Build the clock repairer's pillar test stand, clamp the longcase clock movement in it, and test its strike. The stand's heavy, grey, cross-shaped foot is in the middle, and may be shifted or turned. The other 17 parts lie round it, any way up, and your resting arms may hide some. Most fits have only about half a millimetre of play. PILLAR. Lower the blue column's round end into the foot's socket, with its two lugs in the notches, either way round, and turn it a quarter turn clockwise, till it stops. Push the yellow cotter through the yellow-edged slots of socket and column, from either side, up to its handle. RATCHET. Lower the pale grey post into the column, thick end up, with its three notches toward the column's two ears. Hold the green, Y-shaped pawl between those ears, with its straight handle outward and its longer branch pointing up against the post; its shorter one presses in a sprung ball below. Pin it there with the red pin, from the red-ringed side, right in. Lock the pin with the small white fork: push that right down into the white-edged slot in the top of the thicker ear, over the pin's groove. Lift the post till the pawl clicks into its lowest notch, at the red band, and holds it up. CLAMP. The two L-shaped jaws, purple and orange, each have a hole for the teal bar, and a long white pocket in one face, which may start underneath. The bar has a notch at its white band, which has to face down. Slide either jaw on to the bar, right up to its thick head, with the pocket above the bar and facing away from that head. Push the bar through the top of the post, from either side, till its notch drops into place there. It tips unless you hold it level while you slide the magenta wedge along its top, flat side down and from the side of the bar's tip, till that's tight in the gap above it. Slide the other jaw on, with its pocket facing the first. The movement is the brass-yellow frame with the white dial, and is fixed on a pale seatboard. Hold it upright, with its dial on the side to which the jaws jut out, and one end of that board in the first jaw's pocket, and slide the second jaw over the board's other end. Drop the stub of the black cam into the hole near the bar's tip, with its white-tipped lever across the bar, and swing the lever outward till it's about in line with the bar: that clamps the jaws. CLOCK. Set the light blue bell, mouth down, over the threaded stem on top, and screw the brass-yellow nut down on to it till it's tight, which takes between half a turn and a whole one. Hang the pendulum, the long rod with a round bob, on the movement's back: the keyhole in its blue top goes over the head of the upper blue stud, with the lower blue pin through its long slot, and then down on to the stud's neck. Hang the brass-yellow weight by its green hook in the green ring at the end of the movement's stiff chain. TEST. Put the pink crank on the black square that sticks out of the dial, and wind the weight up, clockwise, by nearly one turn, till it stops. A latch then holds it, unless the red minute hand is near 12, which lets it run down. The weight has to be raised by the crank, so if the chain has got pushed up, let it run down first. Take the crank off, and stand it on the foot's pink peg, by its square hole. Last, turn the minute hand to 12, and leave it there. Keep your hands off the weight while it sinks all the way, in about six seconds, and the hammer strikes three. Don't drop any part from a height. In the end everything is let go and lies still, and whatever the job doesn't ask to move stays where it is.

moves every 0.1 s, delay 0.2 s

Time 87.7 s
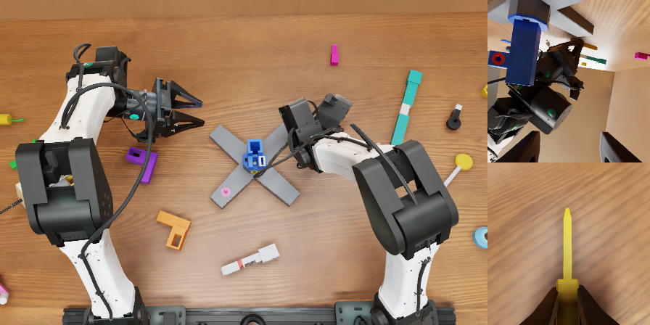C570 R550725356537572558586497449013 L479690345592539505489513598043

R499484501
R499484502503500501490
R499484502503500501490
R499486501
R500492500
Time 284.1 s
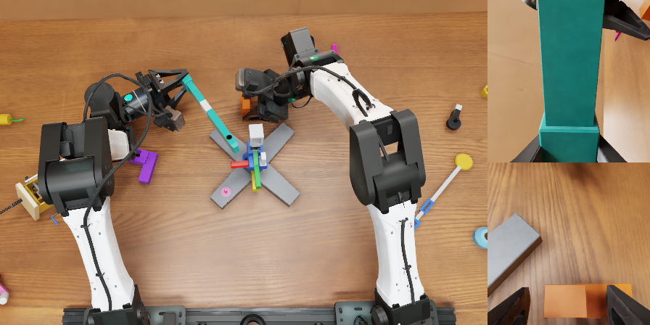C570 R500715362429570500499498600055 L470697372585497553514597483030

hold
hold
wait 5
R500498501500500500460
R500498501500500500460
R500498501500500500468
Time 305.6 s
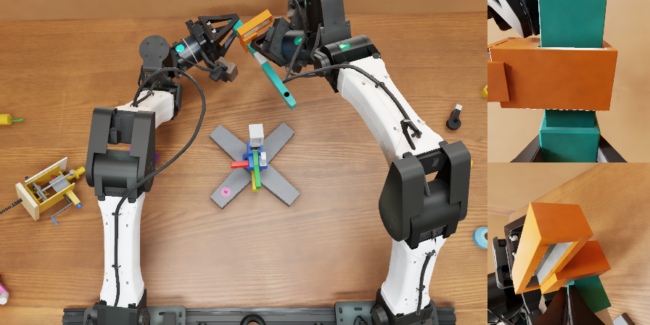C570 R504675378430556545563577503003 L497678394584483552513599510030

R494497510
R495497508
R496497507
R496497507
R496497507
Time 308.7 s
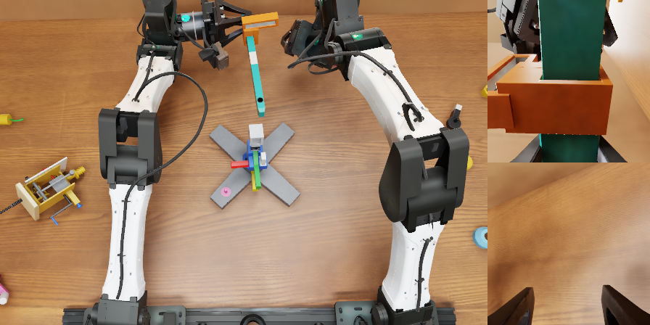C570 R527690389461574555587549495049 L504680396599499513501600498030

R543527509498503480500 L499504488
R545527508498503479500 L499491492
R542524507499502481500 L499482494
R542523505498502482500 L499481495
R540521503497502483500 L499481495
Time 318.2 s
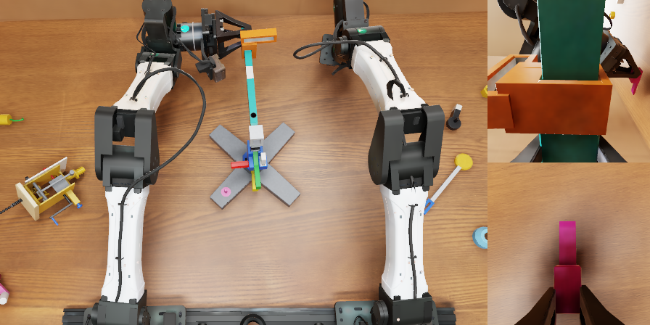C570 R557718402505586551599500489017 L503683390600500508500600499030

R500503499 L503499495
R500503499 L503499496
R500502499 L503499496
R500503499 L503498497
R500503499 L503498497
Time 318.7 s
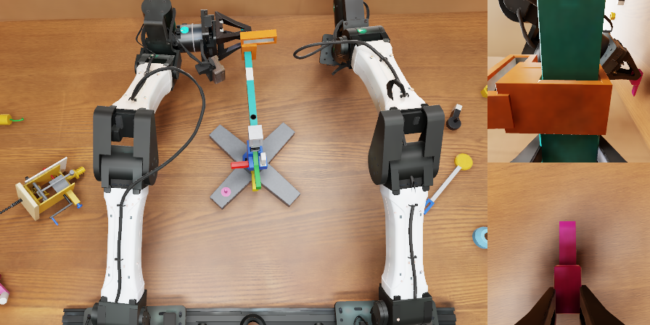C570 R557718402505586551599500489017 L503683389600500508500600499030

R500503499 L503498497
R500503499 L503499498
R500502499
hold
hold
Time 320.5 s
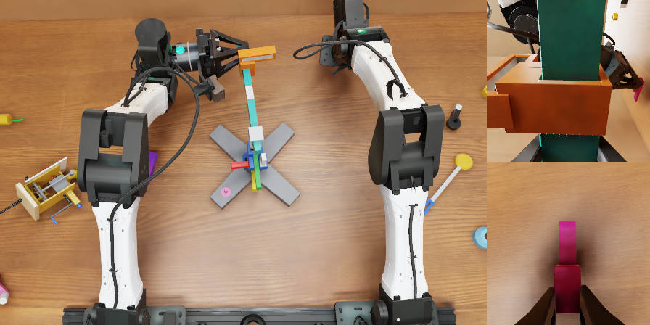C570 R557719402505586550599500489017 L501681378599499516501600501030

L517504456499513501490
L519504450499517501490
L522506447498520500490
L523510447497522500490
L524514450495524501490
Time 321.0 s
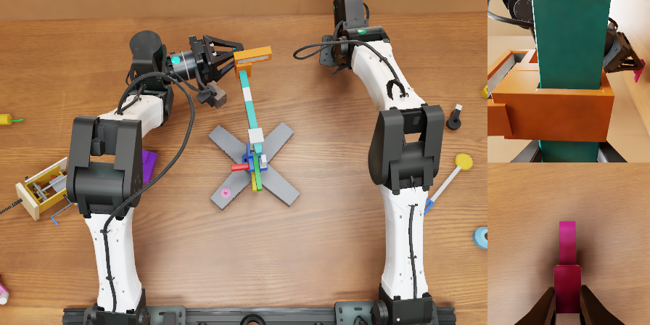C570 R557719402505586550599500489017 L499679376596499530500600504030

L525517449494525501490
L526517447494526501490
L527517444494527501490
L528517443494528501490
L529517440494529500490
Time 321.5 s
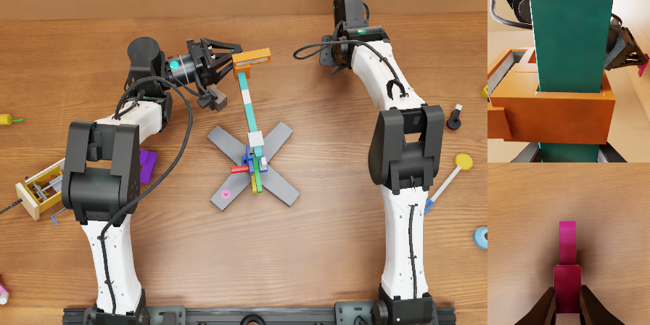C570 R557719402505586550599500489017 L498678374594498534500600506030

L530517441494530500490
L531518442493532501490
L532518444493532501490
L532517443494532501490
L532517443494532500490
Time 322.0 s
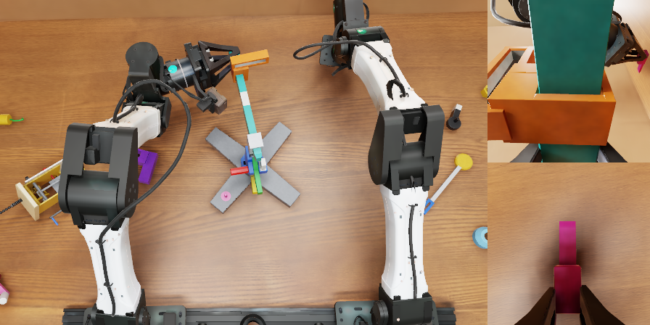C570 R557719402505586550599500489017 L497678373593499537499600506030

L532517443494532500490
L532518444493533501490
L532518445493533501490
L531515445494532500490
L531514445495532500490
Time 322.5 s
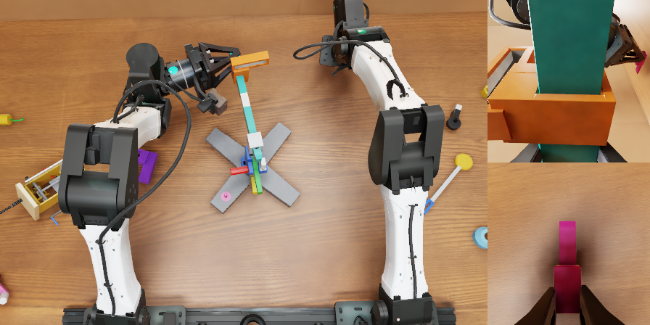C570 R557719402505586550599500489017 L497679373593499537499600505030

L532515445494533500490
L532515445494532500490
L531515445494532500490
L531515445494532500490
L531515445494532500490
L531515445494532500490
L531515445494532500490
L530514446494532500490
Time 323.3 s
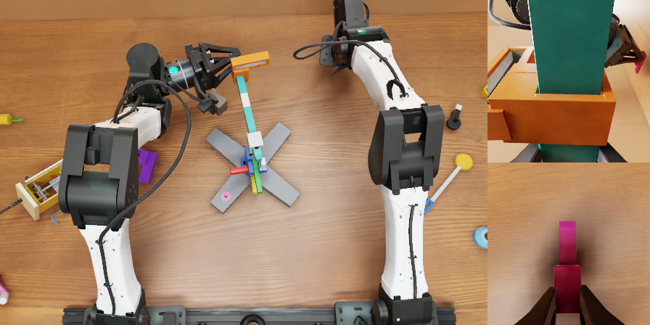C570 R557719402505586550599500489017 L497679373593499537499600505030

L530514447494532500490
L529514447494532500490
L529514448494531500490
L528514449494531500490
L528514449494531500490
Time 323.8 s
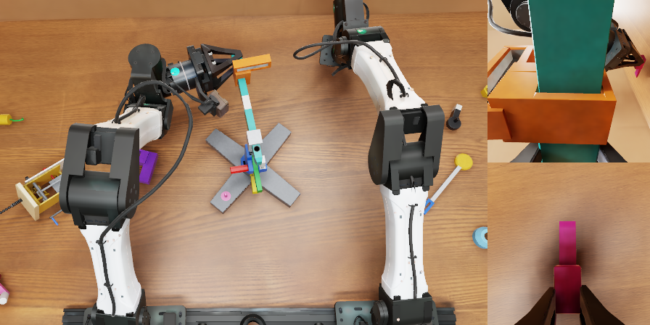C570 R557719402505586550599500489017 L498679372593499536499600505030

L527514449494531500490
L527514449494531500490
L528513449494531500490
L527513449494531500490
L527514449494531500490
L528513449494531500490
L528514449494531500490
L527513449494531500490
L500500500500500500490
hold
L502501497
L503500496
L503500496
L512502496499508500490
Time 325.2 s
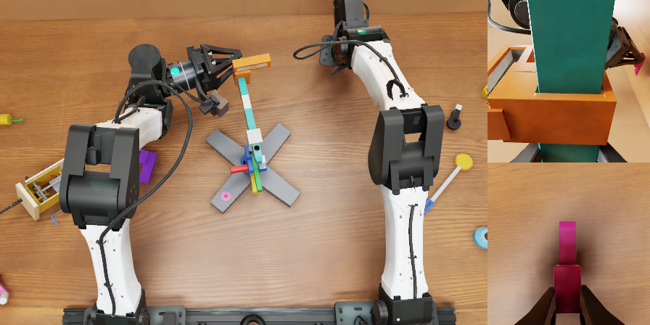C570 R557719402505586550599500489017 L498679372593499537499600505030

L521504496498513500490
L523505497497517500490
L521508498496520499490
L517509498495519498490
L512511498494518499490
L502510497495512499490
L494507494497506499490
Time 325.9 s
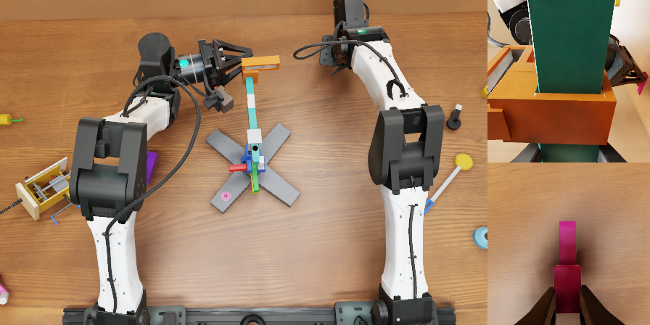C570 R557719402505586550599500489017 L504679373597499523499600505030

L499508491496508499490
L504511490495511500490
L508510488495513500490
L510510487496515500490
L503509487496512500490
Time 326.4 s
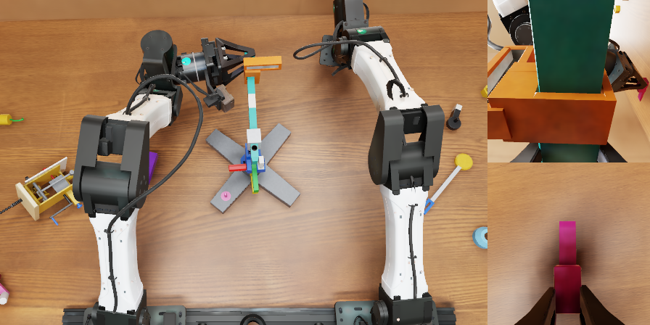C570 R557719402505586550599500489017 L505679373598499521500600505030

L498509486496509500490
L496508485497508500490
L498509482497508500490
L500508479497509500490
L501507478498509500490
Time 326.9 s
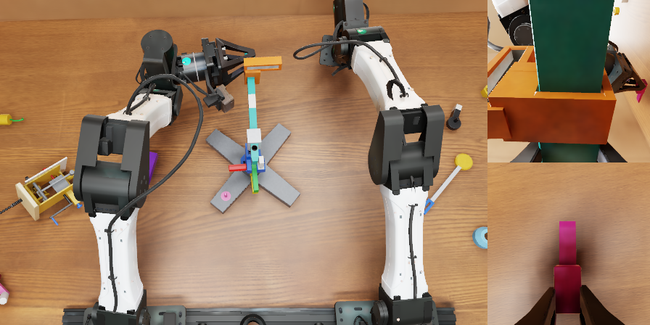C570 R557719402505586550599500489017 L505680373598499520500600504030

L502507477498509500490
L502507478498510500490
L501507481498510500490
L501507483498510500490
L501507483497510500490
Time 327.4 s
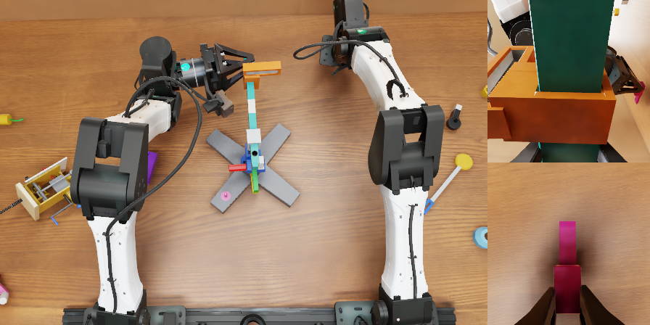C570 R557719402505586550599500489017 L504680370598499521500600504030

L501507483497510500490
L501507483498510500490
L502506484498510500490
L502506484498510501490
L502506485498510501490
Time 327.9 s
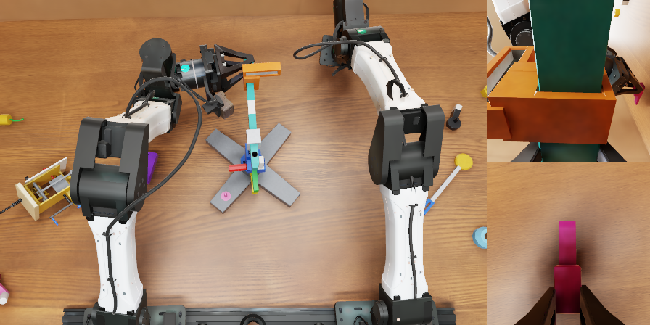C570 R557719402505586550599500489017 L504680370598499522501600503030

L502505485499510500490
L502503485500509500490
L502504486499509500490
L502505487499508500490
L502504488499508500490
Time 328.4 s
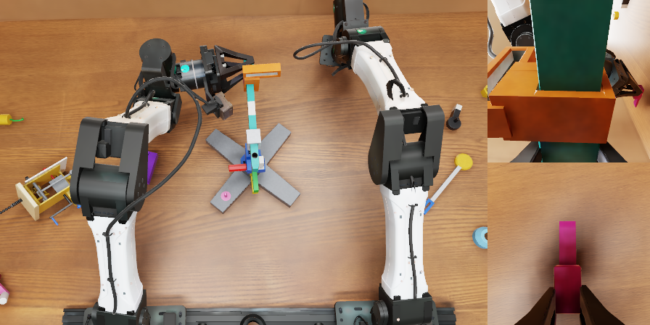C570 R557719402505586550599500489017 L504680369598499520501600503030

L502505488499508501490
L502505489498507501490
L502504490499507500490
L502502491501506500490
L502503491500506500490
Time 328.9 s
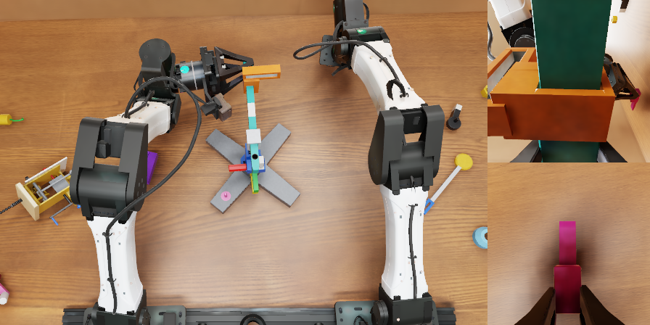C570 R557719402505586550599500489017 L504681368598499519501600501030

L502503492499505500490
L502503493499505500490
L502503494499504500490
L502503495500503500490
L502503496
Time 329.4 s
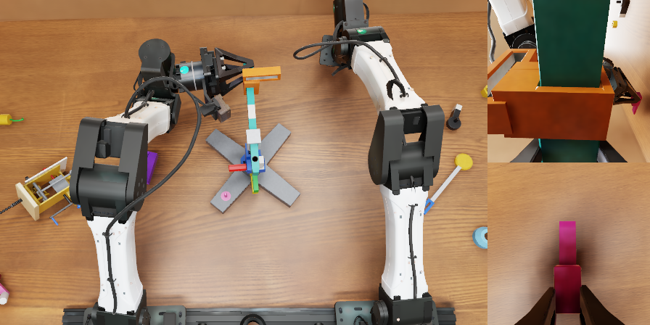C570 R557719402505586550599500489017 L504681367599499516501600502030

L501503497
L501504497
L501504498
L501504498
L501504498
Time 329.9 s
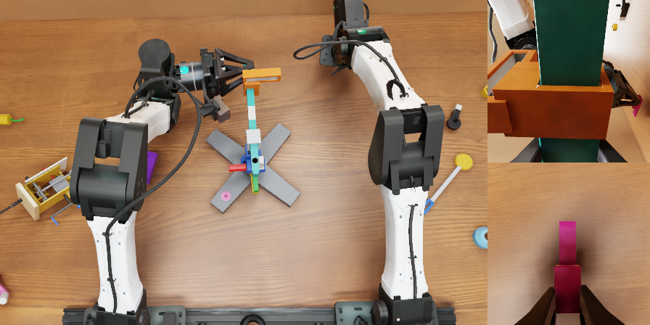C570 R557719402505586550599500489017 L504680366599499515501600503030

L501504498
L501504499
L501504499
L501504499
L501504499
L498503497498499500490
L494503496498497500490
L497502493499498500490
L502500491500501500490
L508501490499506501490
L512502489498509501490
L507499488500506500490
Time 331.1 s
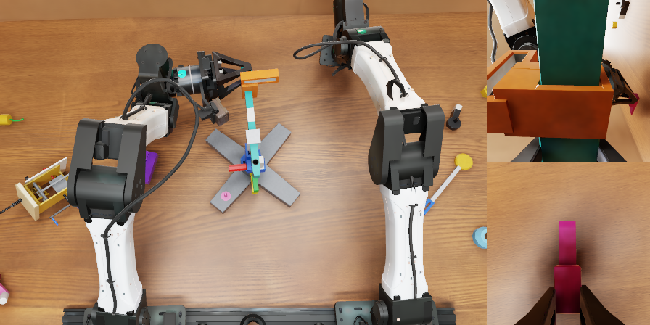C570 R557719402505586550599500489017 L503681366599499517501600501030

L503498486501503500490
L502500487
L502500487
L504501484500503500490
L506501481500504500490
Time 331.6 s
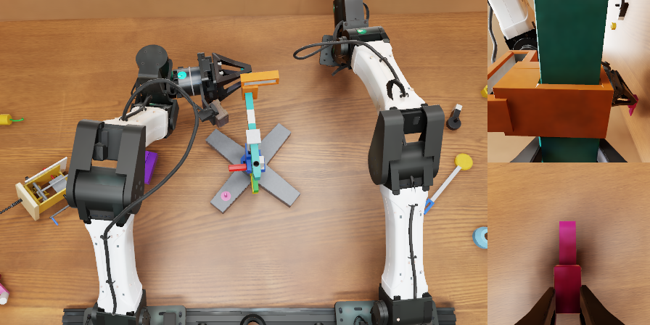C570 R557719402505586550599500489017 L503681365599499517501600501030

L508501478499505500490
L510501477499507501490
L512501477499508501490
L513501478500509501490
L513501478500510500490
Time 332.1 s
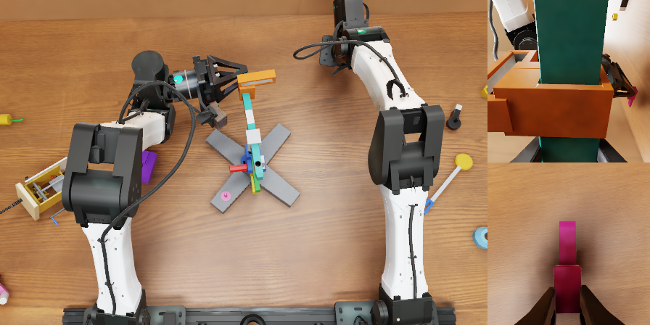C570 R557719402505586550599500489017 L501681364597499523501600501030

L514501478500510500490
L514501478499510501490
L514502478499510501490
L514501478499511501490
L514501478500511500490
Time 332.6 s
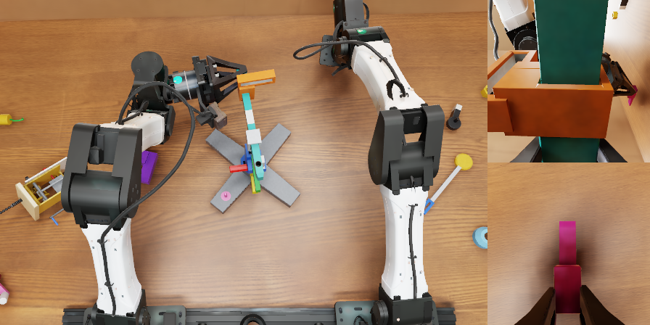C570 R557719402505586550599500489017 L501681364597499523501600501030

L514501478500511500490
L514501478499511500490
L512501484499508501490
L510501487499506501490
L510500488500505500490
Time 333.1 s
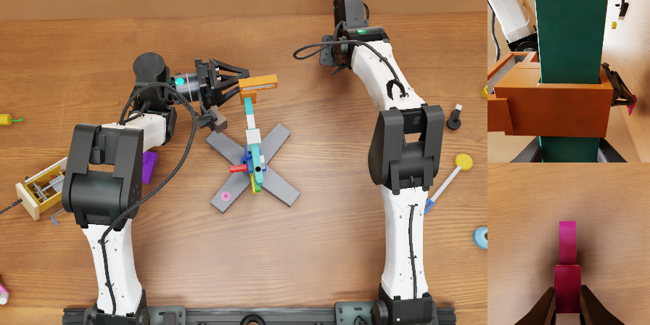C570 R557719402505586550599500489017 L502681362598499519501600501030

L509500488500505500490
L510501488499505500490
L507500492500503500490
L507500492500503500490
L507501493499503501490
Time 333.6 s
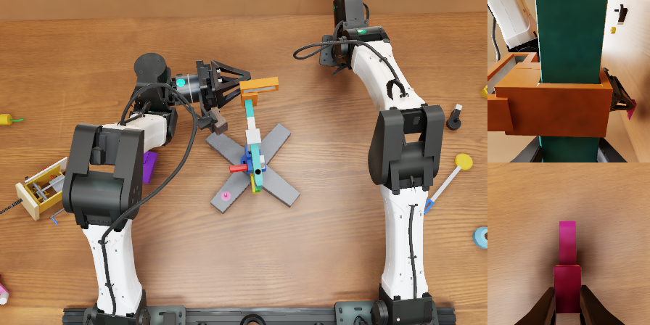C570 R557719402505586550599500489017 L503681360599499517501600501030

L507500493
L507499494
L507499494
L507499494
L507499494
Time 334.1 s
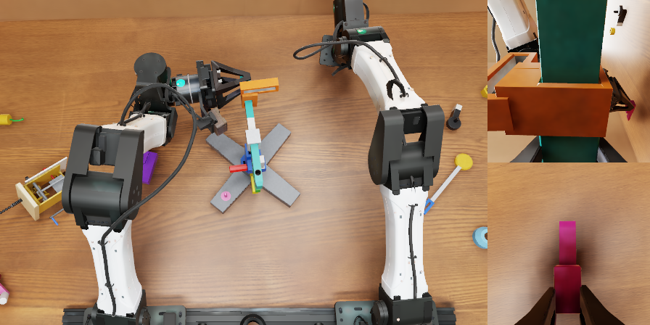C570 R557719402505586550599500489017 L503681360599499516501600500030

L507499494
L507499494
L507500495500504500490
L507500496499505500490
L506500494499504500490
L505500492499503500490
L509501491498506500490
L512502491498508501490
L510501489499506500490
L507498488501504500490
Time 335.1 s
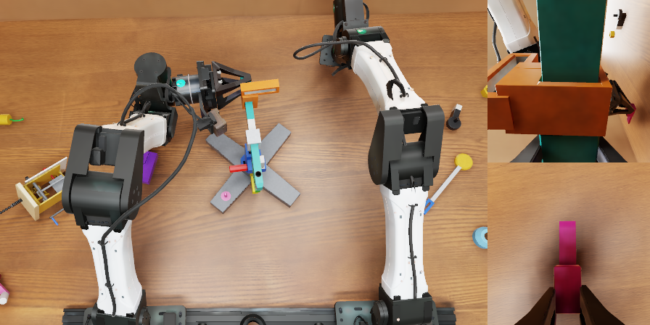C570 R557719402505586550599500489017 L503681359599499514501600501030

L506500485499503500490
L504499490
L502496494502497500490
L503496495503497500490
L503495498503496500490
